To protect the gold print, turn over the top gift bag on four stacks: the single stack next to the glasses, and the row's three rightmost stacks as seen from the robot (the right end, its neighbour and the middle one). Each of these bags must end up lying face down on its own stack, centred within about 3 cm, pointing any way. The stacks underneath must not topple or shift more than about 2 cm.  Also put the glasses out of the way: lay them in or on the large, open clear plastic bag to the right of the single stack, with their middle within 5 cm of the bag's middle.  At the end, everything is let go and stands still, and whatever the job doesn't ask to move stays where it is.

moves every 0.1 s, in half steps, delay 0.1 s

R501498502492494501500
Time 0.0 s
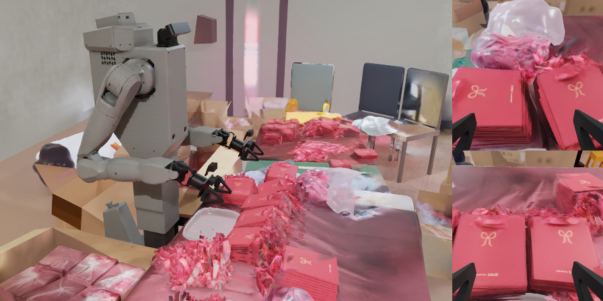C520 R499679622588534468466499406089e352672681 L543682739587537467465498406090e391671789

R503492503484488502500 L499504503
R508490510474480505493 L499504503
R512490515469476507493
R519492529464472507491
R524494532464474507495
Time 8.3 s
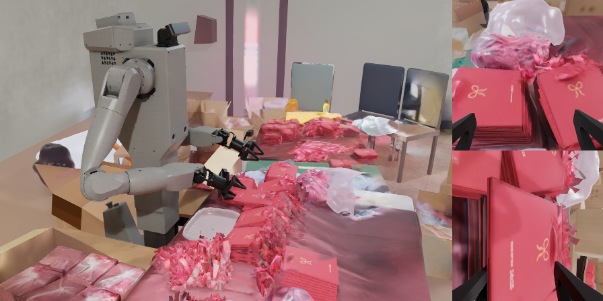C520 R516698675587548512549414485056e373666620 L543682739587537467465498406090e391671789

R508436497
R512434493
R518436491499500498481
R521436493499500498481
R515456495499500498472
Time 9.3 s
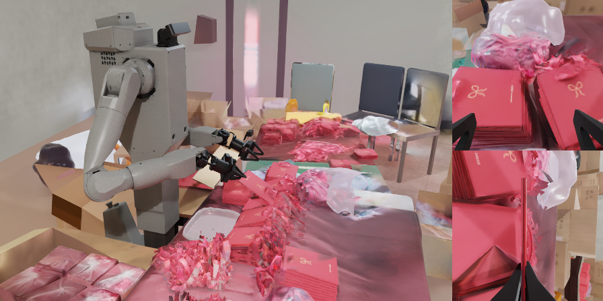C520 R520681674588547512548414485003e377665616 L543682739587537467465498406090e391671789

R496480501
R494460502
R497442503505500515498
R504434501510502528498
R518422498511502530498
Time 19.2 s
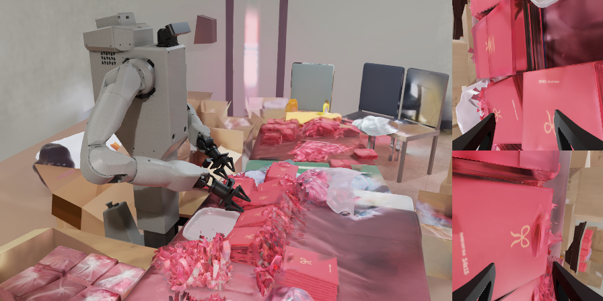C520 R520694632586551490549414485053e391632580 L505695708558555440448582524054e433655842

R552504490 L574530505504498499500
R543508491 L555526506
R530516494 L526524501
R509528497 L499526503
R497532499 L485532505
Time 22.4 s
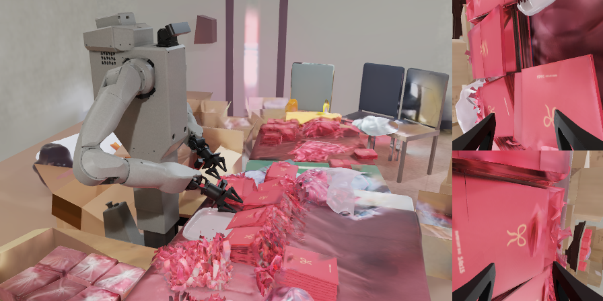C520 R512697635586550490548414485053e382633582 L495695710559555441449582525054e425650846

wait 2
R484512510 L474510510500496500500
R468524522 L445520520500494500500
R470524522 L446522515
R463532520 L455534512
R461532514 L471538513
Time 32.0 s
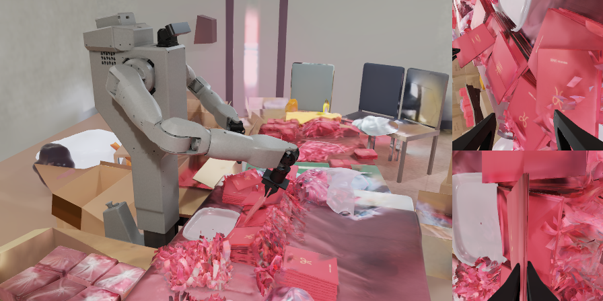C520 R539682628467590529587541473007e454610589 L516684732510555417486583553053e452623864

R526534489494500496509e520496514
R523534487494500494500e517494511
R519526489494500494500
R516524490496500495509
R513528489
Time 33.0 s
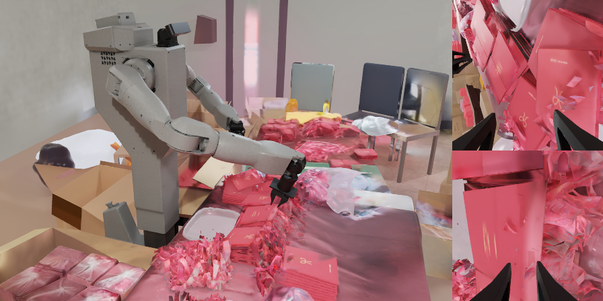C520 R546690625470592527588537471024e460611594 L516684732510555417486583553053e452622864

hold
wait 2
R507488495500500500507 L497526516501500497500
R513476495500500500507 L496552531
R513478495500500500505 L494550530
R509468495492502484505 L488544532
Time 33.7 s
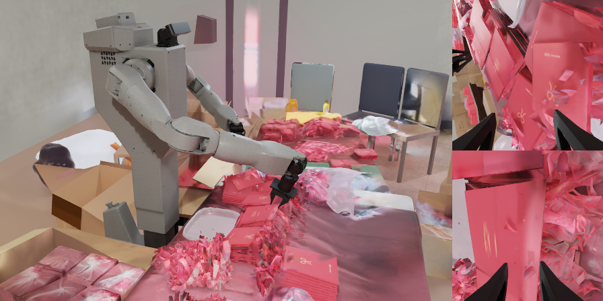C520 R547688625469591527588538471030e458610592 L517691737511556418487583554053e451622865

R502458493485504471500 L484534531
R483456483483504466506 L492548524
R474462463481506466500 L499560515
R463474456481506466506 L519548476
R456482461482506468505 L535534449
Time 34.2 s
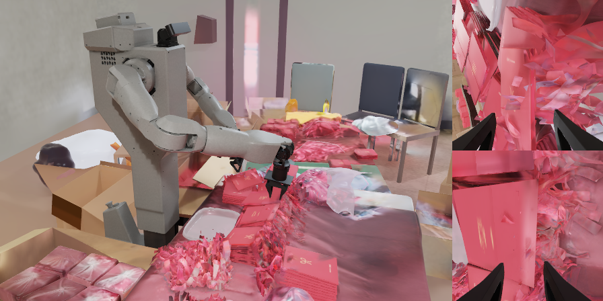C520 R546679623498599514594507466038e447607583 L514702740510556418486582555053e448625863

R464496477489504483500 L533512456
R456504473489504483505 L529504464
R456502467484504474500 L522510473
R436502466485504469506 L516498475
R430512449483506470500 L513472470
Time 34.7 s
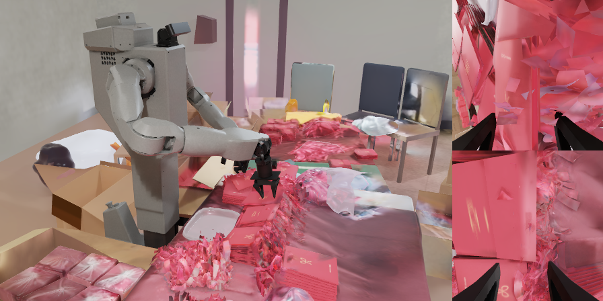C520 R537678618522598503591481464045e427607574 L520706732511556418486583554053e449636857

R430520447482506468506 L503446473499500498484
R427522452483506470505 L502430476499500498484
R427526458483506470506 L499448485499500498472
R429528458483506470500 L499480496500502500482
R433532461483506472500 L498500505500500500474
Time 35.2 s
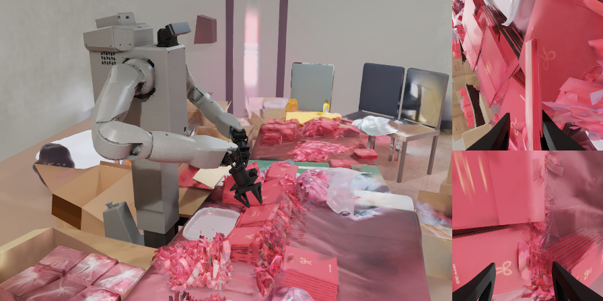C520 R525681608548587488580451465053e405607569 L520694728511555417488584554021e450635857

R435534462483506472500 L498500505500500500485
R443536465483506470500 L497500503500500500495
R447538470483504472500 L497500503501500502495
R454540478483504472500 L497480503501500502495
R462538484485504471500 L498462505
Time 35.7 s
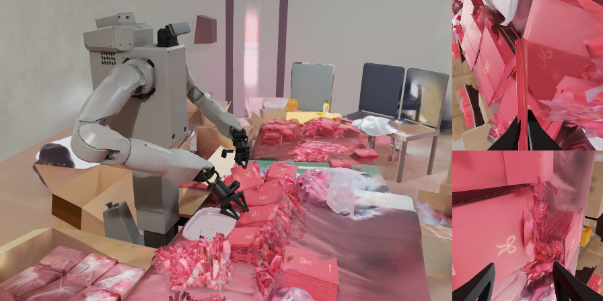C520 R513687598572563471558423473054e387609569 L520694729510555417487583554006e451634858

R474534492487504477500 L500456500493492511495
R482532496489504483500e484534514 L502464493489482523495
R494518500494502489500e491526510 L498472490486480531495
R498510505 L495472487484480531495
R493510505 L498472488484480531495e479516495
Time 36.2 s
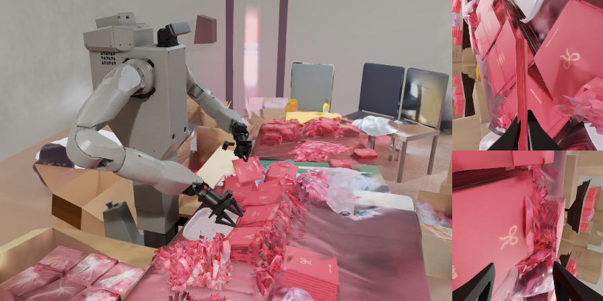C520 R509692597579550466545414478054e383613571 L521684727512549414465583543006e451631859

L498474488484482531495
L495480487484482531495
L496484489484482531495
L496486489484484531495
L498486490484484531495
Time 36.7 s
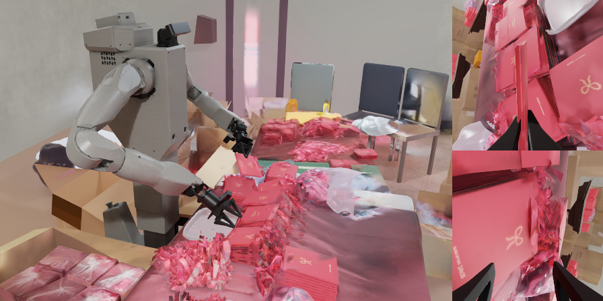C520 R509693598579550466545414478054e383614571 L521678725513542410440576526003e447634858

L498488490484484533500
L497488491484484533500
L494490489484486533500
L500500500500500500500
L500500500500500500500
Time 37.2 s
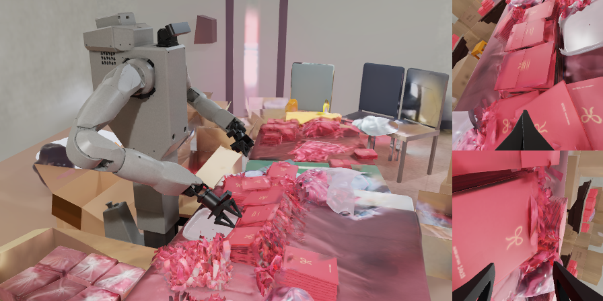C520 R509693598579550466545414478054e383614571 L521675723515534407421561510000e444637857

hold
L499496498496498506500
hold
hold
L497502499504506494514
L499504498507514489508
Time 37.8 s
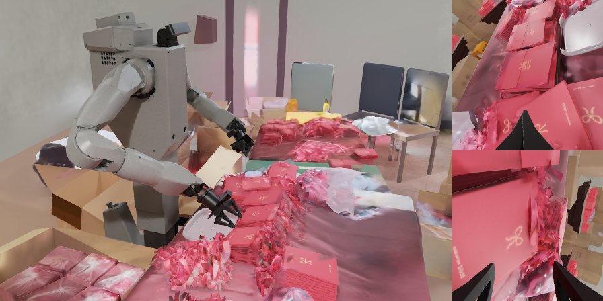C520 R509693598579550466545414478054e383614571 L521675723514534407421561510002e446637856

L502504495508524482513
L511504494511528477506
L518506491514530474514
L517508489512530474511
L521510486511530473515
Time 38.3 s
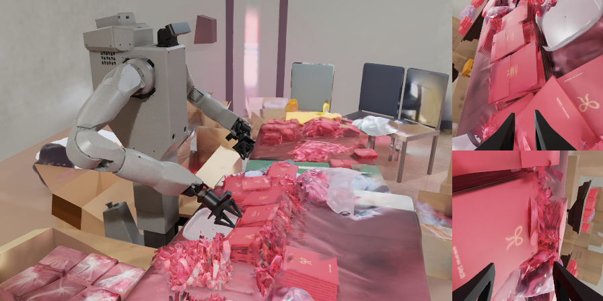C520 R509693598579550466545414478054e383614571 L520678722500541409436570532021e452638855

L520514484511530473510
L521516482510530475515
L520516478508528476511
L522520477510528475516
L520520478510530475511
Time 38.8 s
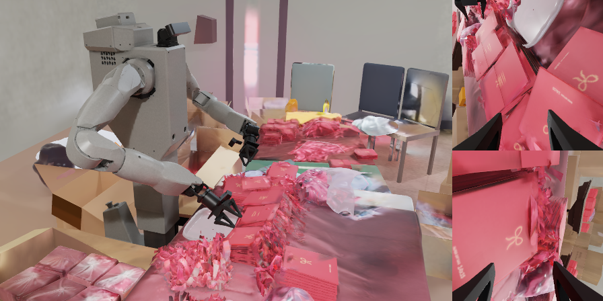C520 R509693598579550466545414478054e383614571 L523685719486554417468577556047e463642847

L519522476510530475507
L522520477510530475500
L518522479510530475500e549502472
L517522481510530475500e553492476
L517520489511530473500
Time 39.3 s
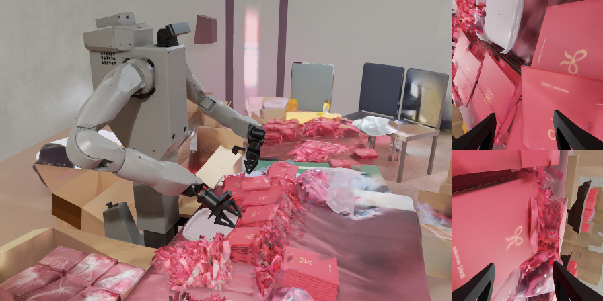C520 R509693598579550466545414478054e383614571 L524694714476566429501574568053e471646839

L524516496511528473500
L514514493508524480500e543484489
L500512487505520485500e545476494
L508516497505512490500
L525518506504504492500
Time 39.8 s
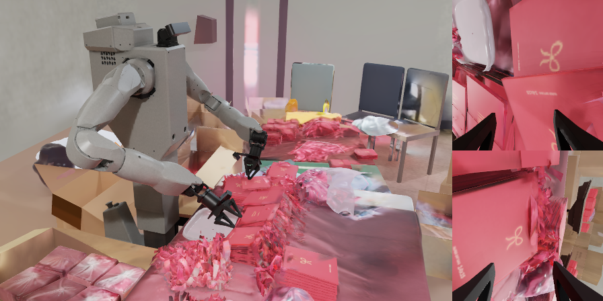C520 R509693598579550466545414478054e383614571 L526699713475575439527566570053e480644836

L513524502e522482503
L498528501e524476506
L492514507502494499500
L492510520503486497500
L475510524502482499500e492464541
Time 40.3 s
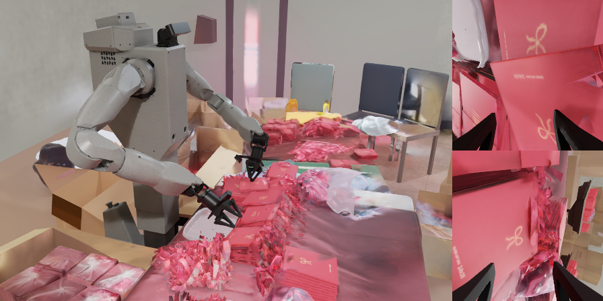C520 R509693598579550466545414478054e383614571 L527701712477574437525567570053e483640837

L461510527503482501500e489456546
L463508533505482502500
L467506531504480501500
L465506526503482501500
L463508522503486501500
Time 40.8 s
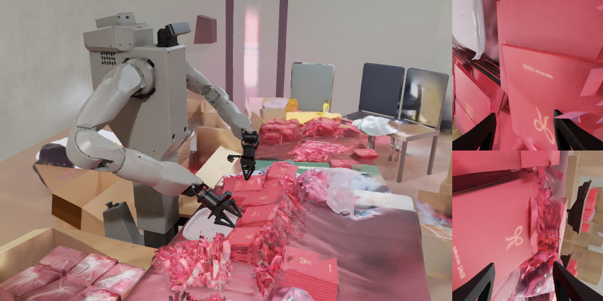C520 R509693598579550466545414478054e383614571 L520702717491575434512567574053e479633847

L476492515503492503500
L487478511
L497464514495502508500
L502452516484502514500
L505454537480502522500
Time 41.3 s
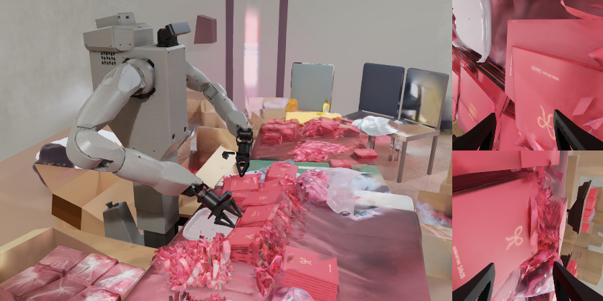C520 R509693598579550466545414478054e383614571 L516695719487570430506571570053e477627852

L508462557481502524500
L507482555488500519500
L507496542492500513500
L501498525493500511500
L498498518493500509500
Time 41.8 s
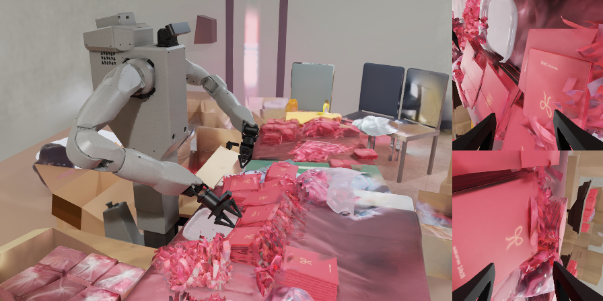C520 R509693598579550466545414478054e383614571 L517689729477558422495579561053e476619857

L500498517495500508500
L504500518496500506500
L503504514493500509500e507488502
L500508513488502515500e508494499
L504508511495502508500
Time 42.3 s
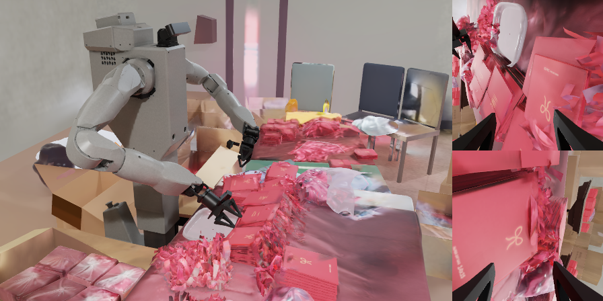C520 R509693598579550466545414478054e383614571 L516689731472551419489582556053e476618858

L518494502
L507492495
L499496496
L499496498
L501496497
